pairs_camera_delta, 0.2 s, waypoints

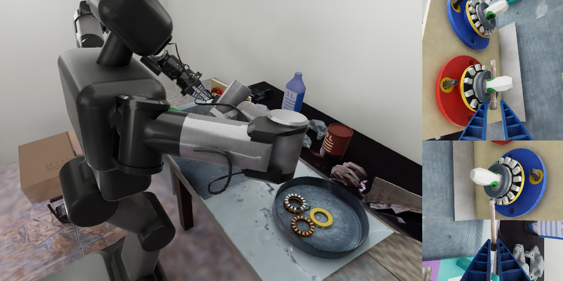R 130 -78 982, 26 9 96, 54 -84 -7, 7. L -23 -189 1124, 75 62 21, -62 78 -8, 16. Camera 659, 0 -79 -62

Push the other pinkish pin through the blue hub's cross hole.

R: position x=-4 y=-4 z=+4 rotation rx=+0.3 ry=-0.1 rz=-0.1 grip=-7 | L: position x=+0 y=+0 z=+0 grip=-1
